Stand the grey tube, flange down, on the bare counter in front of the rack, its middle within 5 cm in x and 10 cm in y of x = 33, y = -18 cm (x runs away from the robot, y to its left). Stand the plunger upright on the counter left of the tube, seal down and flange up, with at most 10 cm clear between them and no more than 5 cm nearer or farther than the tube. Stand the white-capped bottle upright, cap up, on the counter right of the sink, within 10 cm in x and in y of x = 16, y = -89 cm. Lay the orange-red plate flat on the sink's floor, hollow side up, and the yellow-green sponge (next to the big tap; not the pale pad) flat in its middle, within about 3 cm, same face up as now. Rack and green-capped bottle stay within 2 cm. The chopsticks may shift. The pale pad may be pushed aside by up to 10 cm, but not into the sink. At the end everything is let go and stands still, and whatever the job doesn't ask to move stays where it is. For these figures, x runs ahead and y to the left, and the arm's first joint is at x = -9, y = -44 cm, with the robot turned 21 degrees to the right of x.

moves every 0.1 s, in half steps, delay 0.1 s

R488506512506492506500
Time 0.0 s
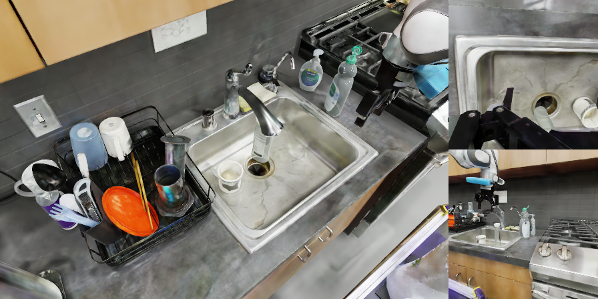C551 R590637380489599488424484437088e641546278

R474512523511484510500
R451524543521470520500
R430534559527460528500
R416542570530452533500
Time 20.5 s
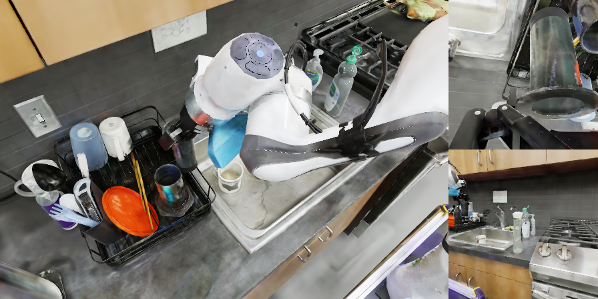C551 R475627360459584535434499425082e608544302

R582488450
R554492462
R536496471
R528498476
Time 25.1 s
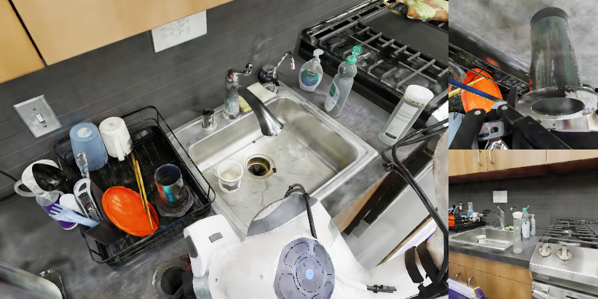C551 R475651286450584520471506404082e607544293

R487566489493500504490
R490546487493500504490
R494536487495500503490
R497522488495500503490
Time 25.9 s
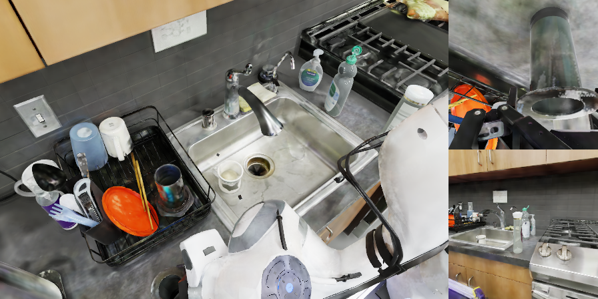C551 R472662286450584520471505404082e596547296

R505516490
R505516490
R508516490
R508516490
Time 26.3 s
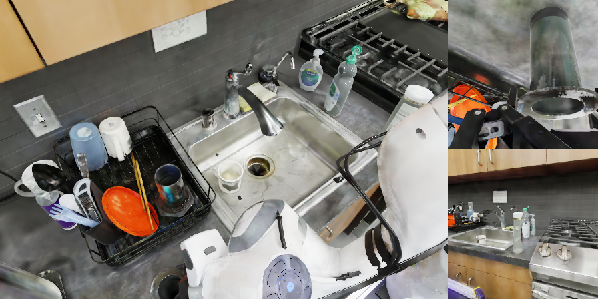C551 R472662286449584519471504404082e596547297

R508516490
R509516492
R509516492
R509516492
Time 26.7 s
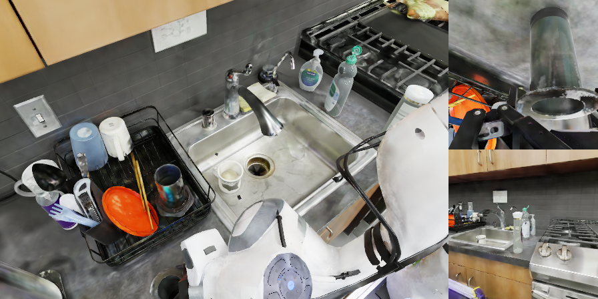C551 R471662286448584518471503404082e596547297

R509516492498500497514
R509516492498500497506
R509514492498500497506
R508510493
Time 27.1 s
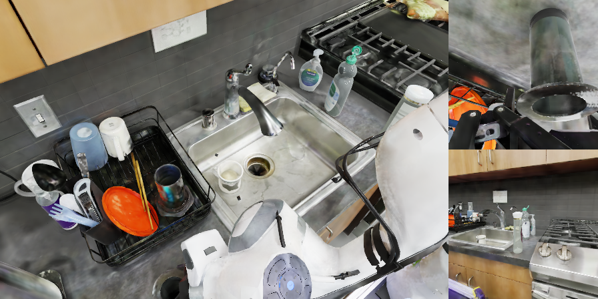C551 R472664285449584518471503404088e595547297

R502492499
R499478503
R498452504
R498430504
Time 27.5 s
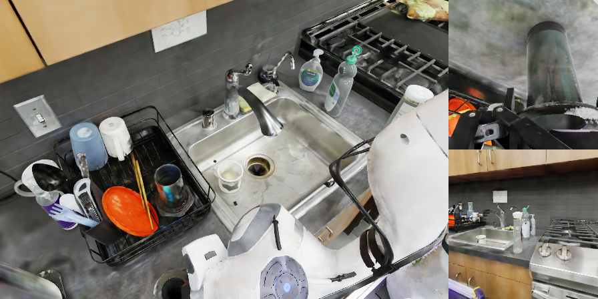C551 R473667284451585516471502404088e594548297

R500412507
R505404511
R511412542504506495500
R517424571504514491500
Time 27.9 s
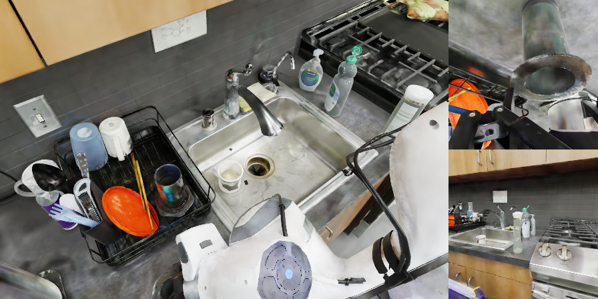C551 R470655284448584515470498405088e600546295

R516432612500524484500
R514438643498530480500
R509438661495532477500
R502436665493534476500
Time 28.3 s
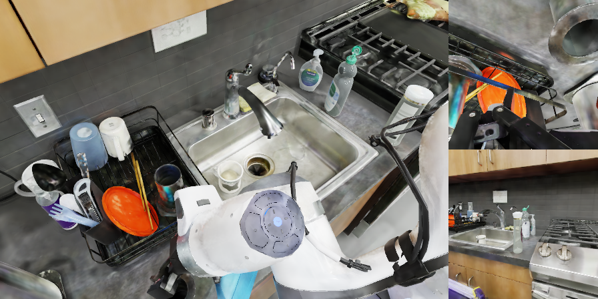C551 R471646296454587518460498408088e606544294

R499438660491534477500
R496442652490532476500
R494450632489528478500
R490460614489524478500
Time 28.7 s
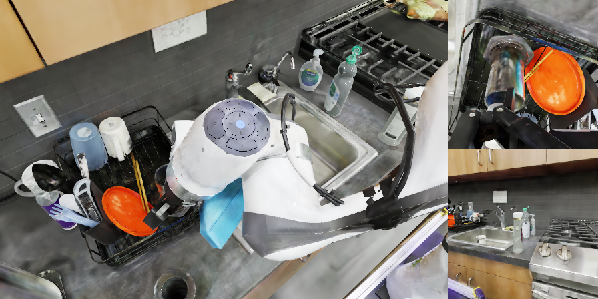C551 R471635324466591523441499419088e606544297

R486474585490518483500
R488484566491512485500
R490494537493506488500
R495500519494502490500
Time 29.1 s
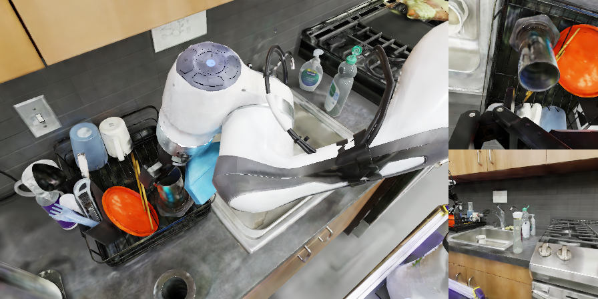C551 R470630337473593523433499426088e603545300

R497502507495498491500
R501502502495498491500
R504500502497498490500
R504500502498498492500
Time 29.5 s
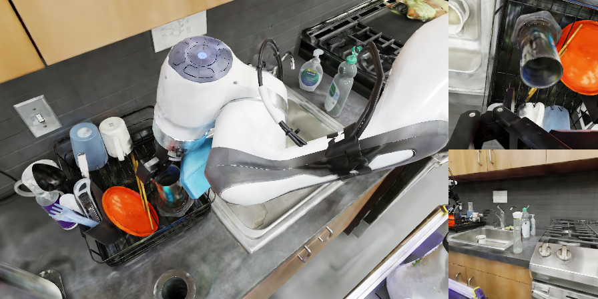C551 R469630339475594523431499427088e601545301

R501500502497498495500
hold
hold
hold
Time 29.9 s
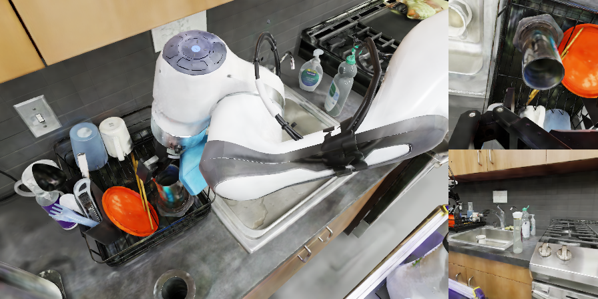C551 R470630340477595521432500427088e600546301

hold
hold
hold
hold
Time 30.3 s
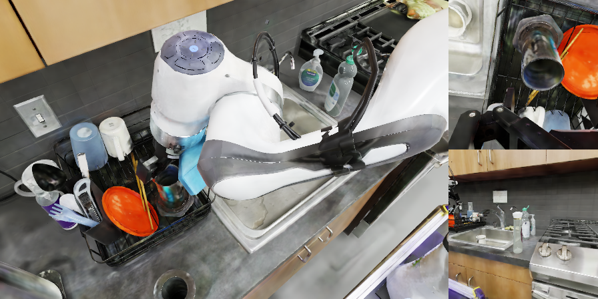C551 R470630339478595521432500427088e599546302

hold
R495520508
R490540515
R482570525
R473592533
R470598532
R474594530
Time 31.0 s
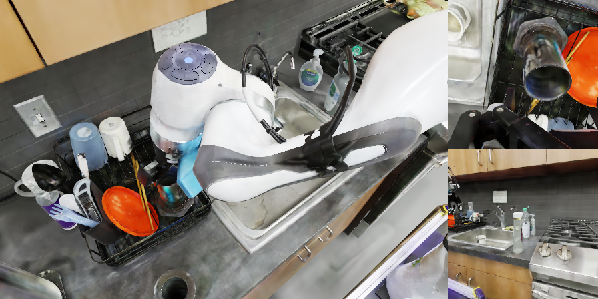C551 R468638342479596519432500427088e596547304

R480578521507498503500
R486564515508500505500
R490538511506500506500
R492520507506502506500
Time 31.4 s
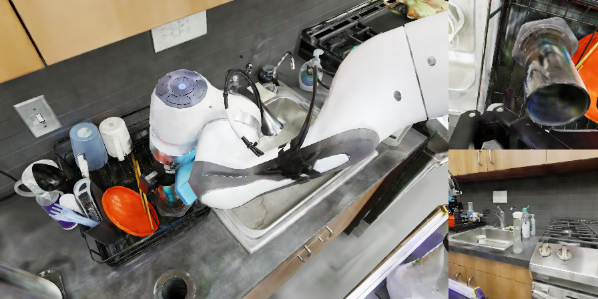C551 R466650344480596519432500426088e589550307

R497508507506502506460
R499502505506502506460
R497502507506502506460
R497502507506502506460
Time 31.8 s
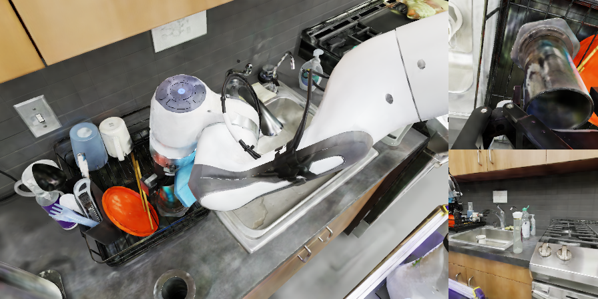C551 R465652345480596519432500426070e588551308

R500504504505500504460
R503504501504500502460
R504482500504500502460
R504460500
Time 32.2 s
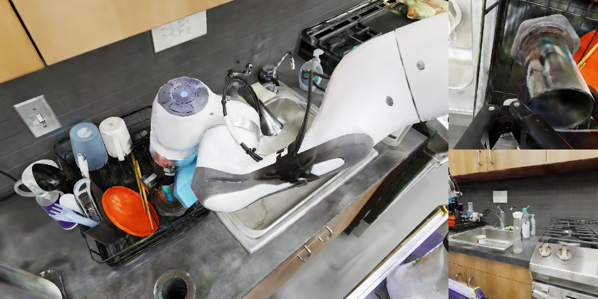C551 R465652345478595521432500427065e589551308

R504420500
R505384497
R506368494
R508366490
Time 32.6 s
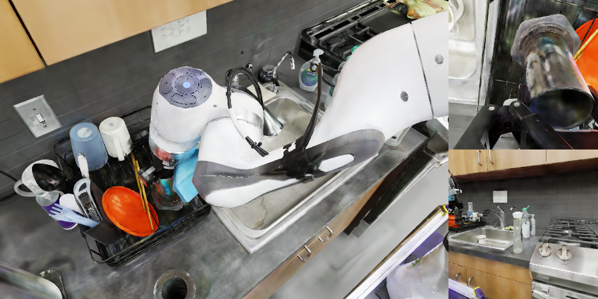C551 R464644347476594523431500427064e591549306

R508390486494498494490
R507416484493496492490
R504450484493496492490
R502474485493494492490
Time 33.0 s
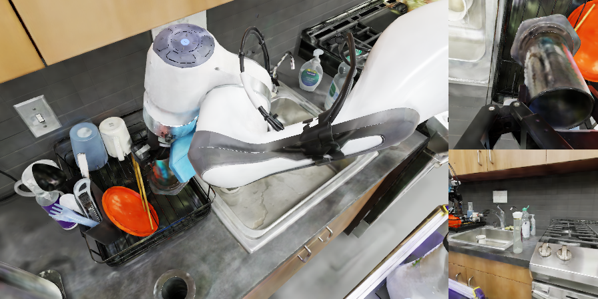C551 R465628347476594525430501428064e596547304

R501486483491494494490
R501490483491494494490
R501490483491494494490
R502490485494494494490
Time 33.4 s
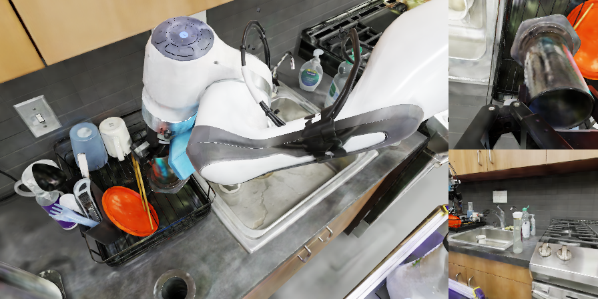C551 R465627347476594524431501428064e596547304

R500490488494496494490
R499492491
R499496494
hold
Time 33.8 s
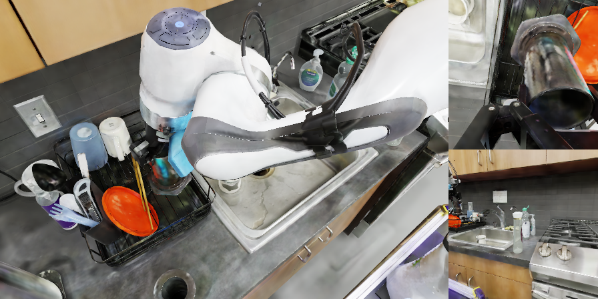C551 R466625345478595521432501427064e596547304

R497504502
R498506504
R498504504
R498502504
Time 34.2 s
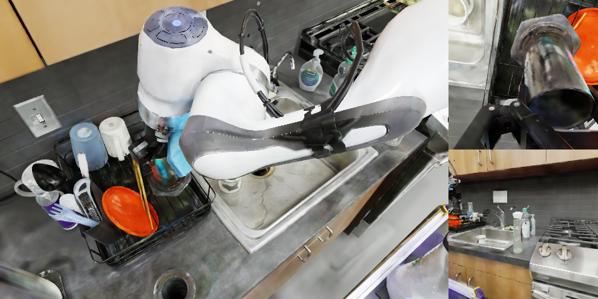C551 R465626345478595521432501426064e596547304

hold
hold
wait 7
R516500481501496502490
R533500461501492502490
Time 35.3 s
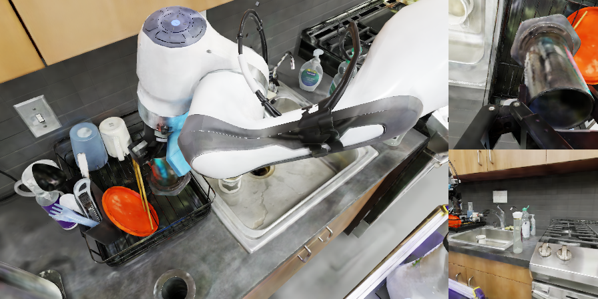C551 R465626345478595521432500427064e596547304

R563500427501484502490
R591500400501476502490
R616498378502472503490
R630498367502468503490
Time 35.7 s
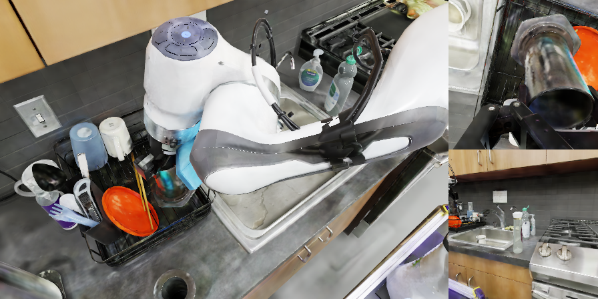C551 R470626336478596519438501422064e601546300

R632508371501470506490
R630518379501472506490
R612540404501476506490
R597556425501480506490
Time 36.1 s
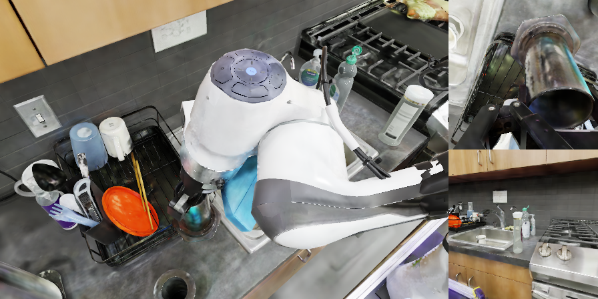C551 R483626318476596516449501414064e616543292

R574580448501484506490
R555598464500488504490
R537616480499492505490
R523626488499496505490
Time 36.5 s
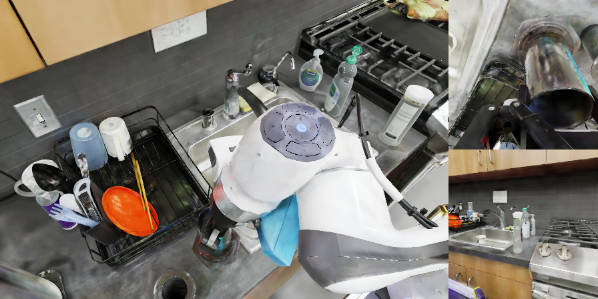C551 R494638308474596514457502410064e625543289

R513620494
R506612499
R502586503
R501566506
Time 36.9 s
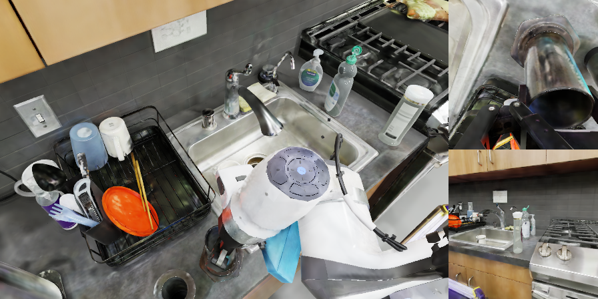C551 R497654306474596513459501409064e620543290

R501548506
R503538505
R502526503
R504516502
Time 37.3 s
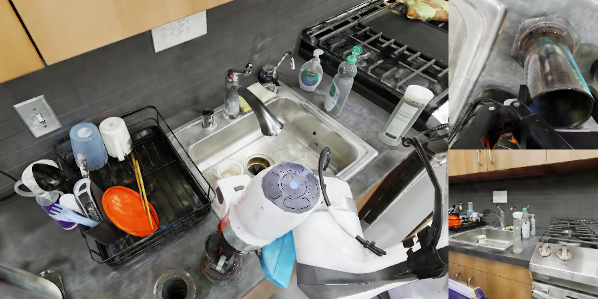C551 R496662306474596512459501409064e615543291

R504508502
R505504504
R505504504
R505504504
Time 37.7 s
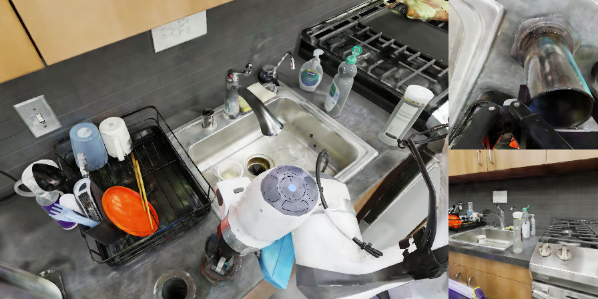C551 R496663306474596512459500409064e614543292

R507504503
R508504502
R508502502
R508502502
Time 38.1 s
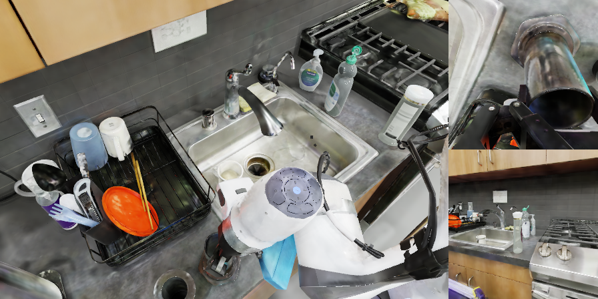C551 R496663307472595513458500409064e614543292

R507502500
R507502500
R505502501
R505502501
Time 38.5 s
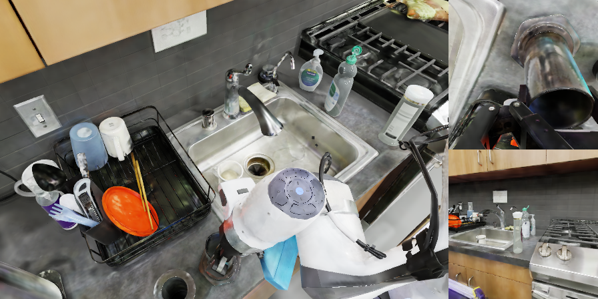C551 R496663307471595513458500409064e614543292

R505502501
R503502501
R503502501
hold
R503502501501500497524
R503502501501500497524
R503502501501500497524
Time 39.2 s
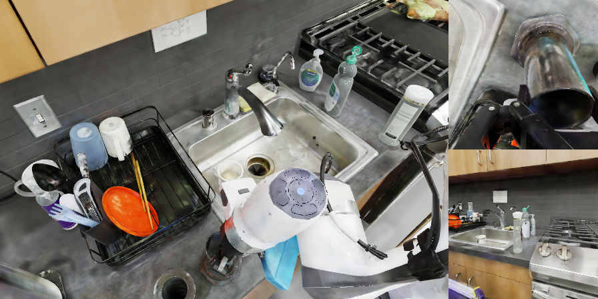C551 R497663307472595514458500409068e615543291

R497498499500500500517
R500466496498500501507
R506440491
R504402500496498505500
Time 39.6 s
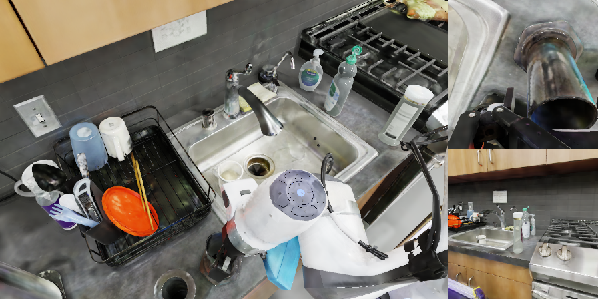C551 R498663307473595514457501409088e616543291

R500372504493496511500
R458380528483492522494
R421400550475490532494
R374442551470488535478
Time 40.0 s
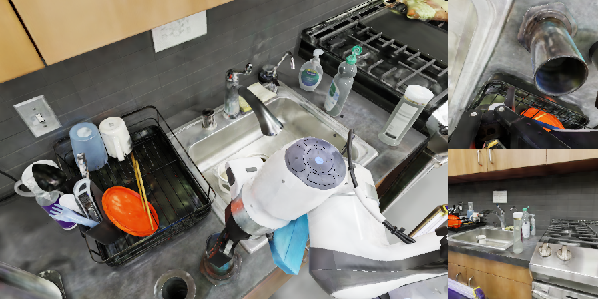C551 R497649310467594511458496409084e624543289

R334476547468488536483
R305502534471490534468
R290516527474490534479
R297520525479492531471
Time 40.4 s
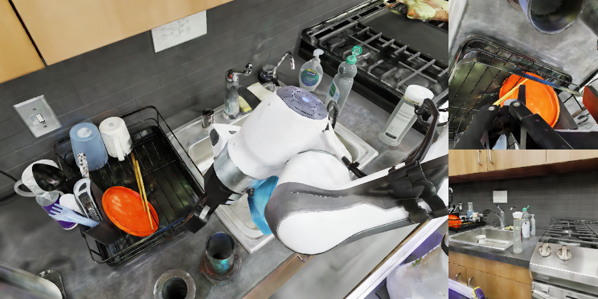C551 R480642317452587494465474410062e616543296

R313518527483494529477
R345512526488496523482
R373506526494496520491
R412502521497498514495
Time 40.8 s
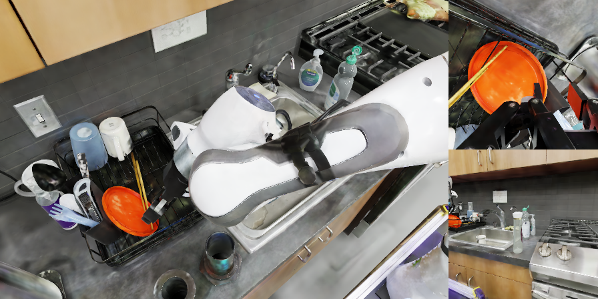C551 R458644318442580483472461412033e597547300

R442500516499500510500
R463498513500500507500
R475498513
R481498511
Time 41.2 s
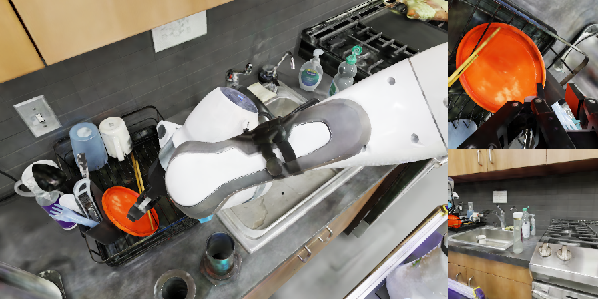C551 R451644319440578482474460412030e590549301

R483500510
R485502509
R487504510
R492504507
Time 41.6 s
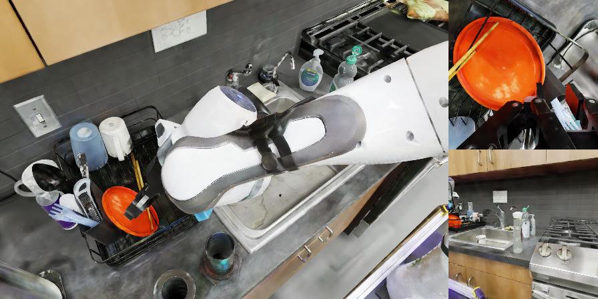C551 R449644320439577482475459412030e590550301

R495502503
hold
hold
R502498496
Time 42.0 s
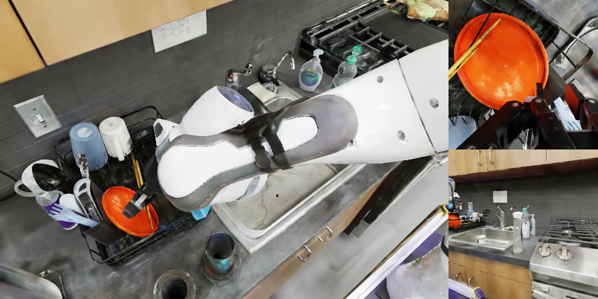C551 R448644321438577482475459412030e588550301

R502498496
R503498498
R503498498
hold
R503498501
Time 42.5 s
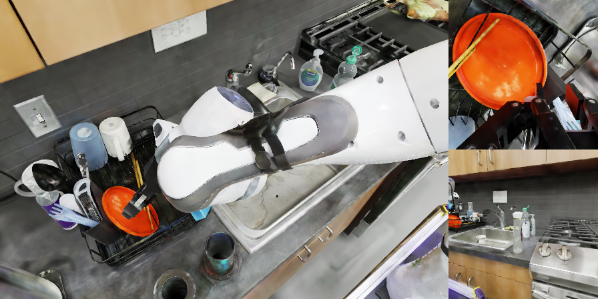C551 R448644321438577482475459412030e588550301

R504498500
R492514495
R480530491
R467548487
R455562488
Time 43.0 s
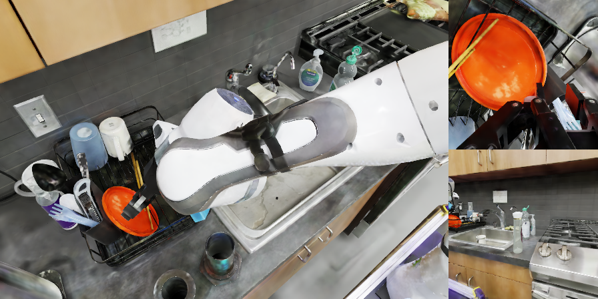C551 R448645320438576482474459413030e587551301

R452558490500498500495
R451550492500498500495
R455538495
R457530495
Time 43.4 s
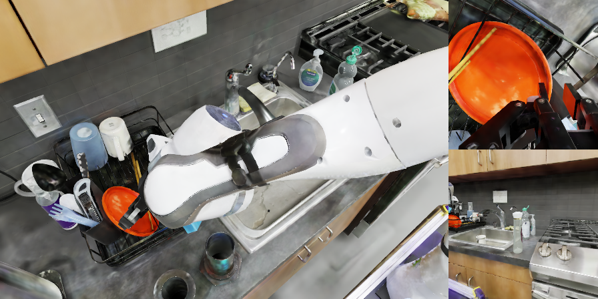C551 R444653318439577482474459412025e581554301

R466520497
R475512497
R480506498499500503475
R485504498499500503475
